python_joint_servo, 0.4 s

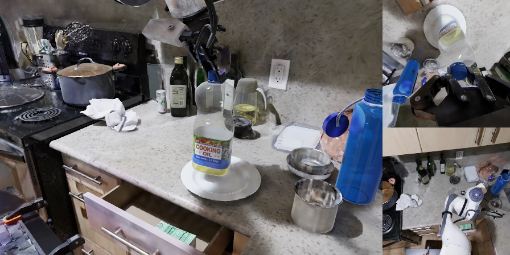R joints 18 -9 -43 -126 0 145 -12, 560 -256 457, 42 -10 -90, 25 97 1, 41. Camera 14 -646 624, 69 59 -42, 65 -76 0
arm.servo_j([0.315, -0.155, -0.748, -2.202, -0.006, 2.529, -0.208])
arm.gripper.move(0.041)

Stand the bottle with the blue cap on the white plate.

arm.servo_j([0.314, -0.127, -0.779, -2.169, 0.032, 2.555, -0.263])
arm.gripper.move(0.000)
